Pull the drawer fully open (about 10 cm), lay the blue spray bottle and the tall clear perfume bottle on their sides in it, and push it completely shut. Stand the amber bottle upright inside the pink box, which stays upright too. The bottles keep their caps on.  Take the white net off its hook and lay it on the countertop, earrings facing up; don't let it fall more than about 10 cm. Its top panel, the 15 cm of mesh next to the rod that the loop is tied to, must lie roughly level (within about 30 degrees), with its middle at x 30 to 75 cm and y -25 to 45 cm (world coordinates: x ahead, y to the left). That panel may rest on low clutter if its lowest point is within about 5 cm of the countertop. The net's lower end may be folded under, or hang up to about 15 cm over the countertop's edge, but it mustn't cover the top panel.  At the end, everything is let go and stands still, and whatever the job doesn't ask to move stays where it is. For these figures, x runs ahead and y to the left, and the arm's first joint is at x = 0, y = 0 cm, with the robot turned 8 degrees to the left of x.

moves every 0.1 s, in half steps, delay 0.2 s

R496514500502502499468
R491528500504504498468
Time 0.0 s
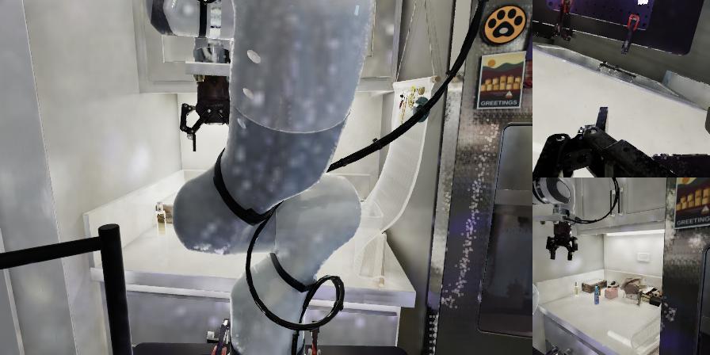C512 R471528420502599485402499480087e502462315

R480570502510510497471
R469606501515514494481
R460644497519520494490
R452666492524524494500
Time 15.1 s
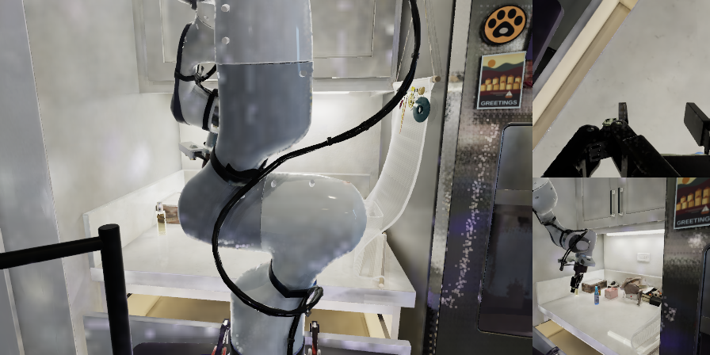C512 R457571457466593490465498594056e494456358

R587488671492548527500
R571492639497536520500
R558490610499526514500
R541480576500518509500
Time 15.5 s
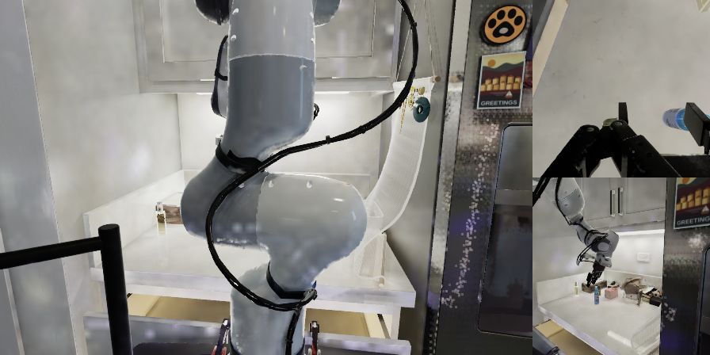C512 R467571478452588494489501599056e501459373

R531472553503514505500
R527466538504510503500
R530464529505508502500
R530466527505508502500
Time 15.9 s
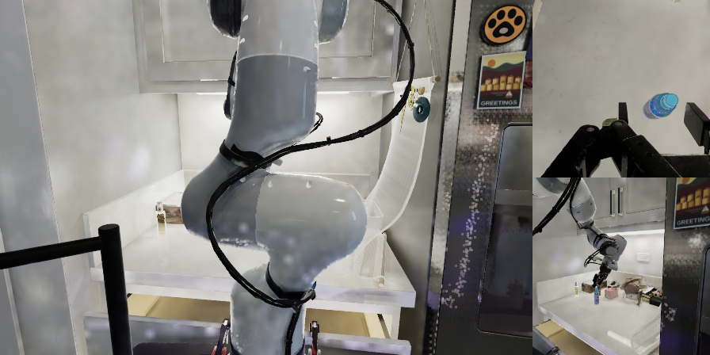C512 R468573484449586494493503600056e504462381

R530468527504508500500
R529472520504506500500
R522480511
R513488502
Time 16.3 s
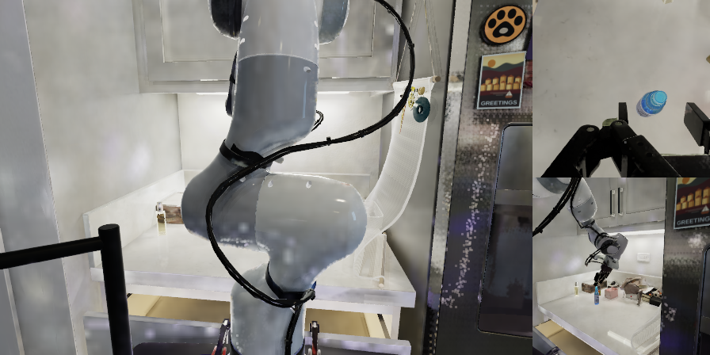C512 R470570487449586497495501600056e504462381

R505496497
R500500496
R497502495
R497502495
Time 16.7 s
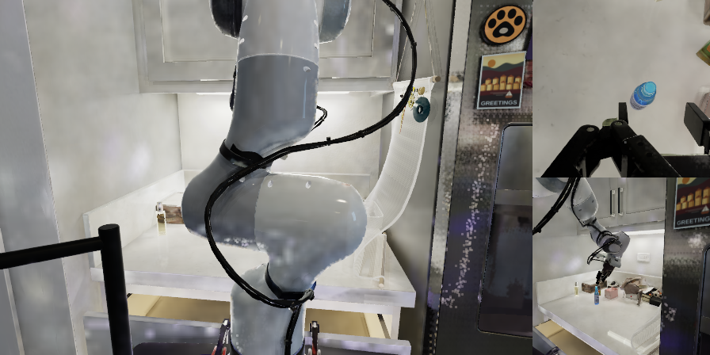C512 R472569488449586498497500600056e504462380

R497502495
R498502496
R498502496
R498502496
R498502496
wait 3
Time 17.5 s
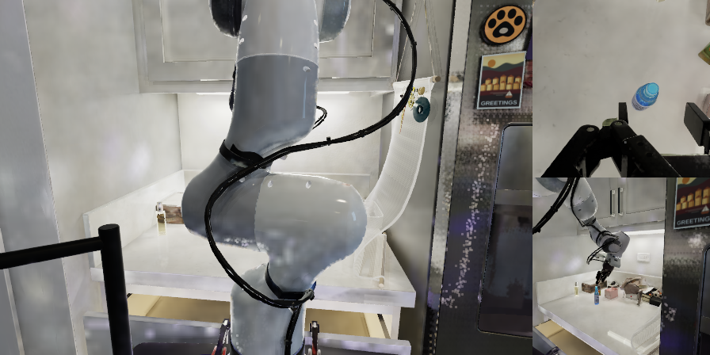C512 R472569487449586498496501600056e504462380

hold
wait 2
R499510503500502500523
R497516504500502500523
R489534506500502500520
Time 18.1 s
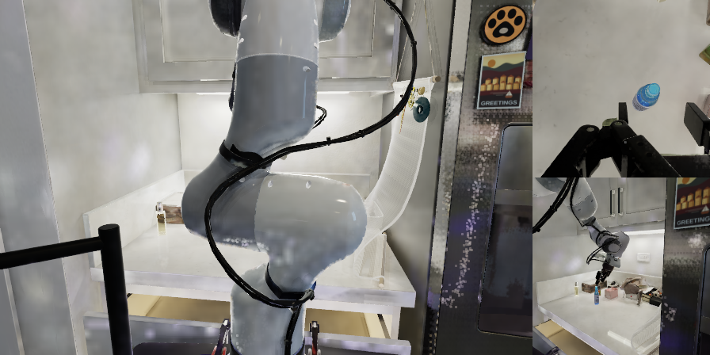C512 R472569487449586497496501600057e504461380

R483550507502502499511
R478566510
R474576512
R473578513
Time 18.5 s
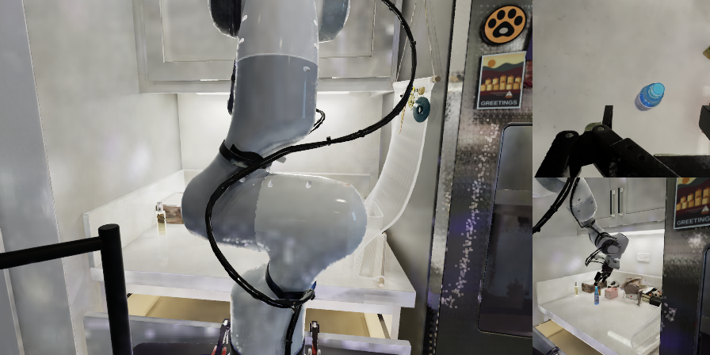C512 R471572486449586498497501600079e504462380

R472578515
R472576515500498500500
R473572517
R477560517
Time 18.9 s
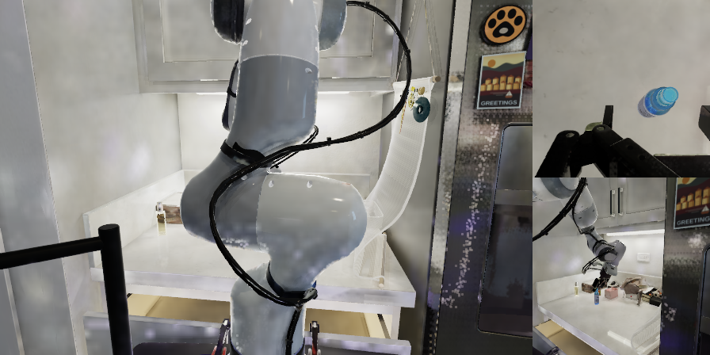C512 R467584486450587498497501600078e504464386

R482548517
R488530516
R492518515
R494508515
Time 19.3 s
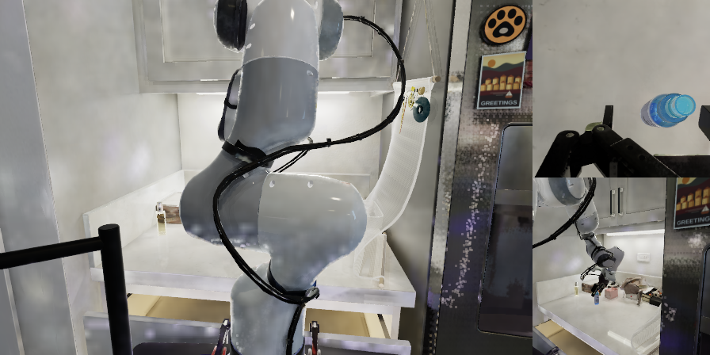C512 R465591486450587497497502600078e504467390

R494506515
R494506515
R494506515
R494506515
R495504512
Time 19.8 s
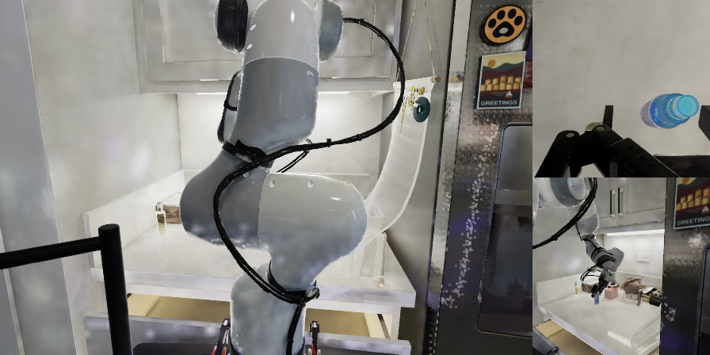C512 R465592487451587497497501600078e505467391

R497504511
R499502507
hold
hold
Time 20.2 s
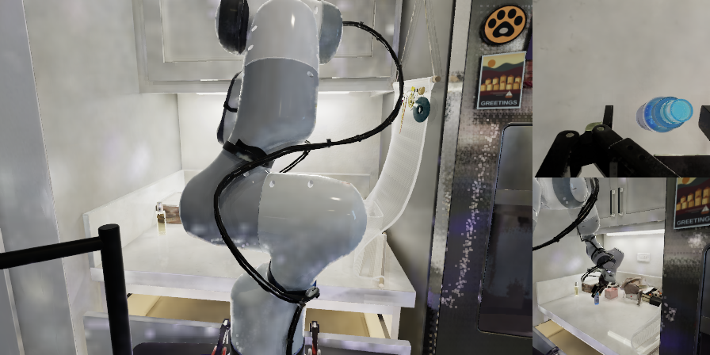C512 R464592488450587497496501600078e505468392

hold
R501498497
R501498497
R501498497
R501498497
R501498497
R501498497
R501498497
R500498496500500500460
R500498496500500500460
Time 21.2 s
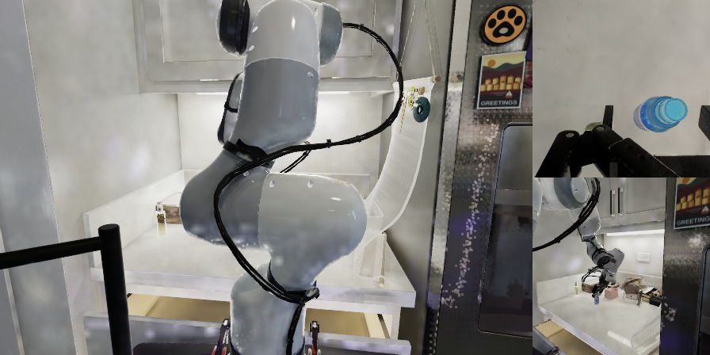C512 R464593489450586498497501600078e505468392

R501498497500500500460
R501498497500500500460
R501498497500500500460
R501498497500500500460
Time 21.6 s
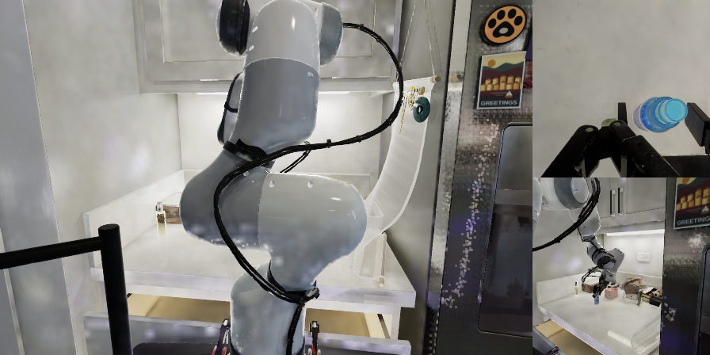C512 R464593489450586498497501600048e505468392

R500498496500500500461
R500498496500500500469
R500498496500500500469
R500498496500500500469
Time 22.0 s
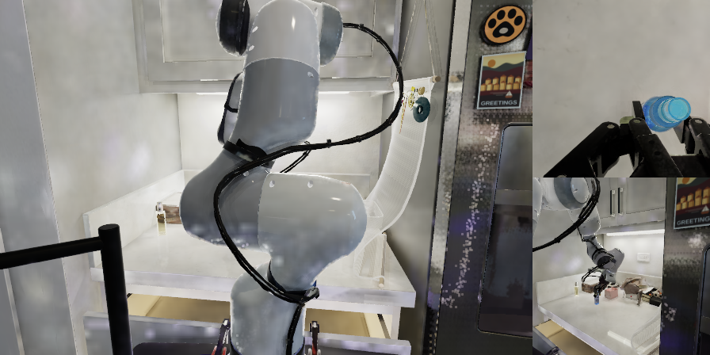C512 R464592489450586498497501600030e505468392

hold
hold
hold
hold
hold
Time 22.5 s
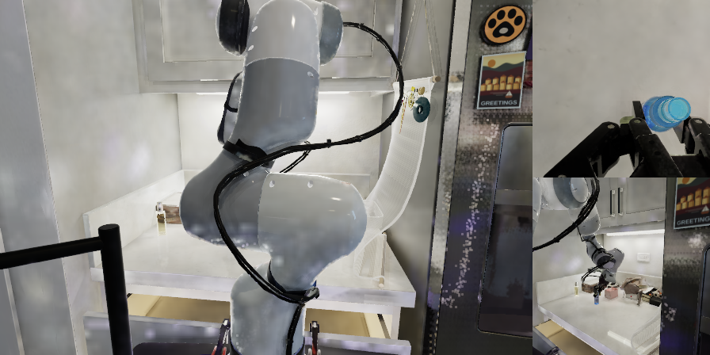C512 R464592488450586498497501600030e505468392

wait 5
R501486502
R500470500
R492450489503492496490
R482432476502486495490
R458444443507468487490
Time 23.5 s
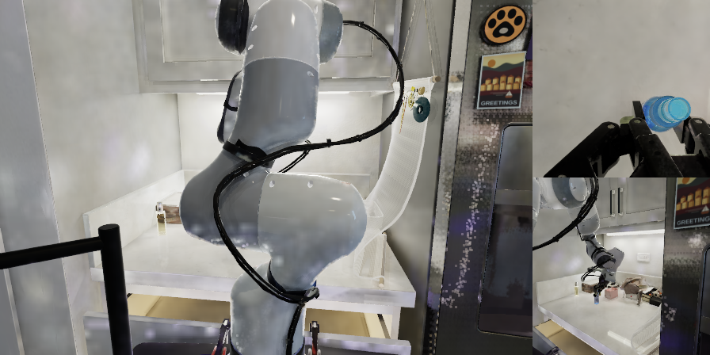C512 R464590488450587498496500600030e504467390

R440462414510452481490
R419486380514432472490
R406498360518420465490
R402502349520414462490
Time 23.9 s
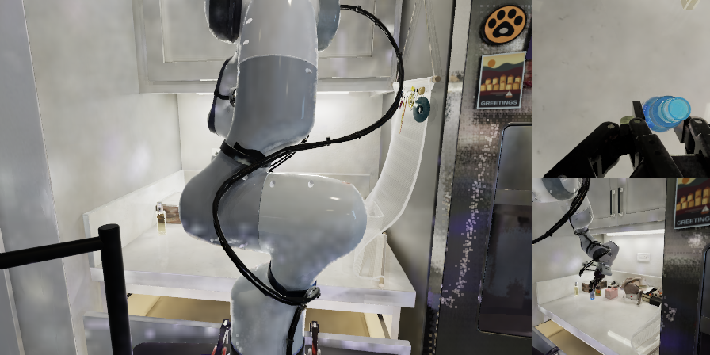C512 R457583482453588494481496598030e501463384

R404500349523412462490
R407498355526412463490
R409498363527412462490
R409498367528410464490
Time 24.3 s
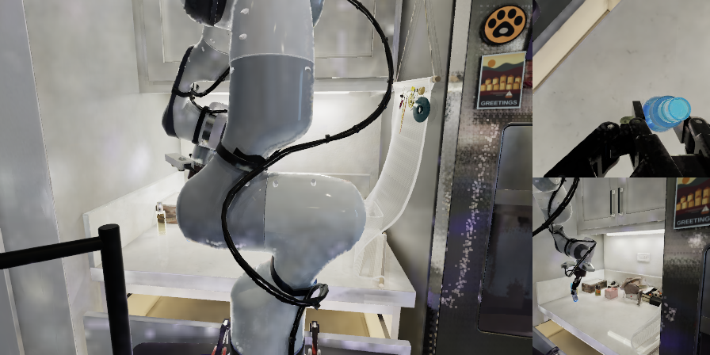C512 R436583455475595484436496576030e493459372

R405498372529410466490
R412508384529416470490
R419518394530424472490
R438552415533442477490
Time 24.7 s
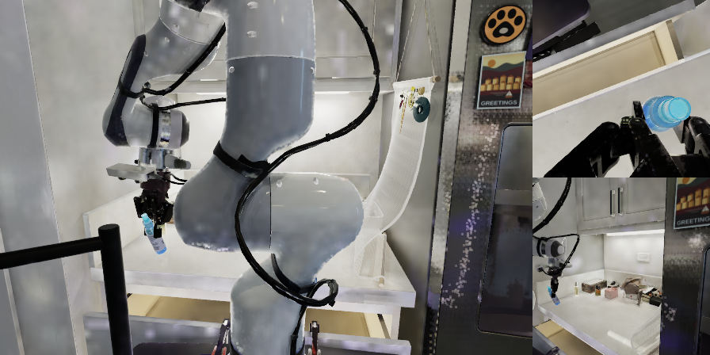C512 R420584432498599488408503540030e487457362

R454580432536460483490
R472616454535476490490
R481642465534486495490
R491650491525494500490
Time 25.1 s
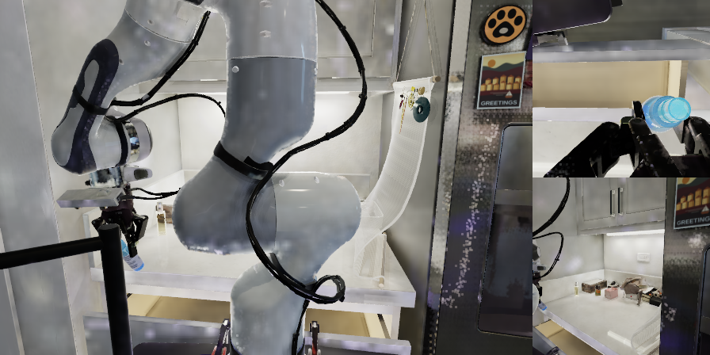C512 R414591420511599504402510517030e485457359

R494650510516498505490
R498636533510500506490
R500624546508500507490
R496604552512498505490
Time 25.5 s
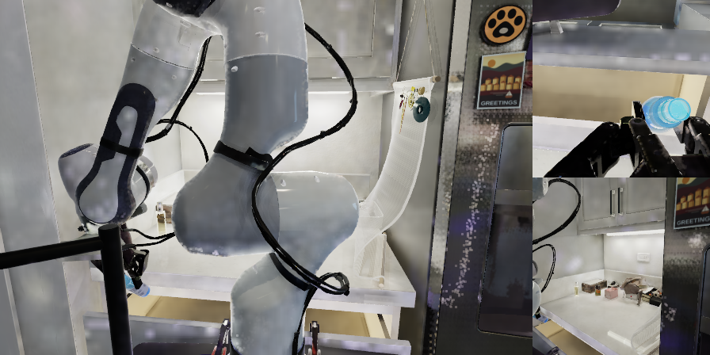C512 R418610418515597520402512514030e481461372

R493590554514498504490
R489574551520498503490
R487566551524496503490
R486558549529496503490
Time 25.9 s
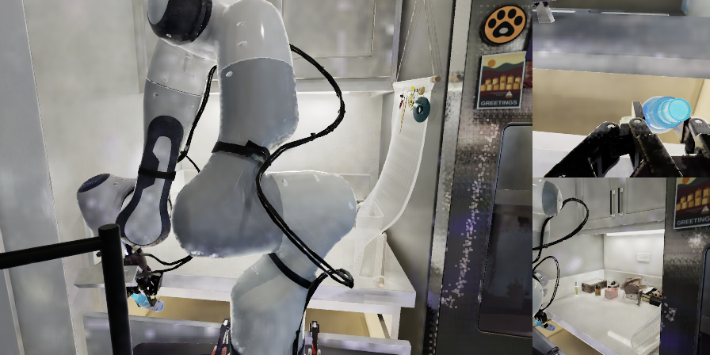C512 R423624424516596525402512515030e477468387

R487554548530496502490
R490554544530496500490
R491556541527496499490
R489562534519496501490
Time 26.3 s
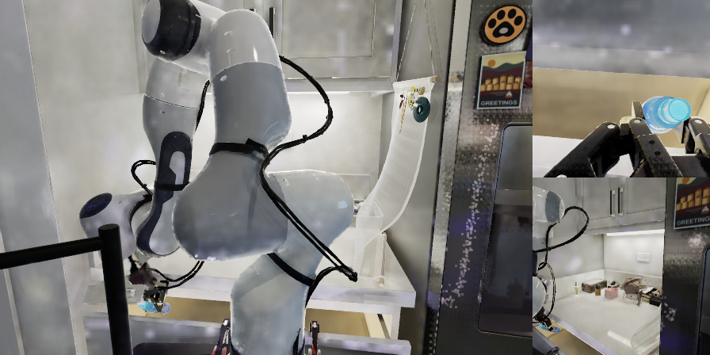C512 R425632430515592537402511515030e473473392

R488566529513498502490
R488572527505498502490
R488574527
R486570528501498502490
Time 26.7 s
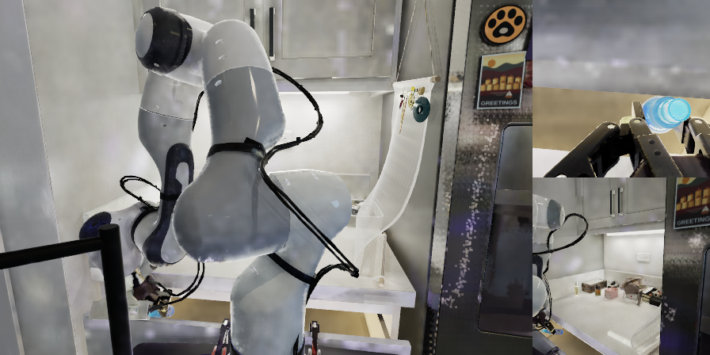C512 R427639433516588544402510515030e468479397

R483566527
R483550523
R482536517
R484524513
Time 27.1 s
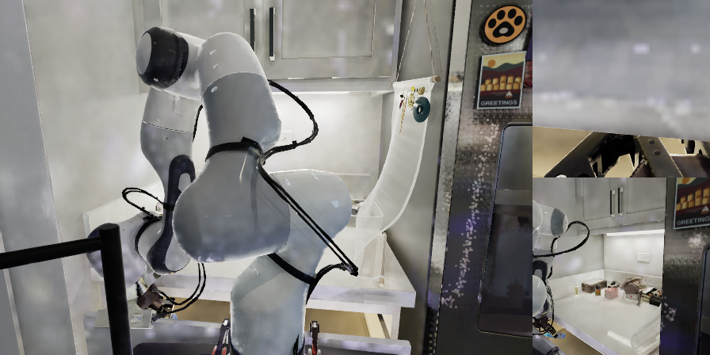C512 R427645435517589543402511516030e466484401

R483518511502496504490
R486516512504496503490
R489514508
R492512502
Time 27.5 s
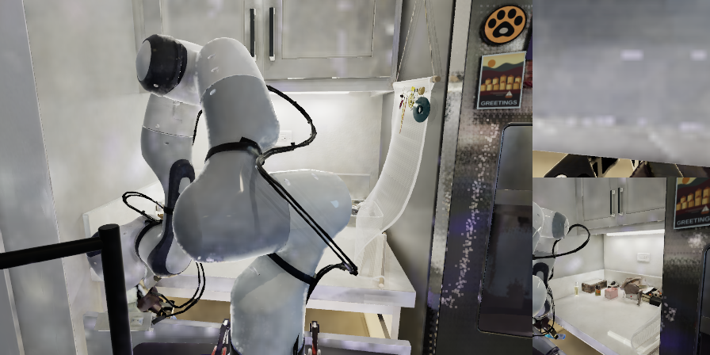C512 R426648436516589543402510515030e465486403

R495508498
R497502499
hold
R501496502
